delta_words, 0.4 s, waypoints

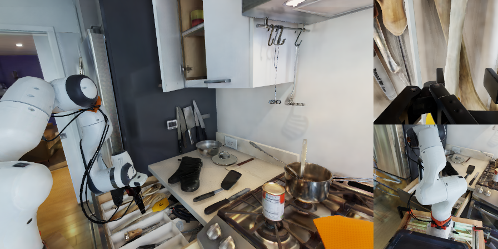R -296 648 833, 16 98 8, -49 1 87, 49. Camera 566, -2 24 97, 100 9 0

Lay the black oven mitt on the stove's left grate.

R right 33 up 154 away 32 tipnear 11 ccw 13 tipleft 14 close 1
